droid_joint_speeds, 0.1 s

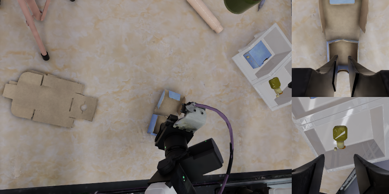R joints -23 115 103 -66 -13 -44, 389 -456 110, 27 13 -95, 38 -93 -2, 55. L joints -61 102 66 -23 -26 -35, 249 -19 60, 60 -19 -78, -31 -95 -1, 21. Camera 302 199 703, 5 -24 -97, -1 -97 24

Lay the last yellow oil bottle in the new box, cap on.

[0.00, 0.06, -0.13, 0.15, -0.03, -0.16, 0.39, 0.03, 0.10, 0.03, 0.10, 0.01, 0.02, 0.78]
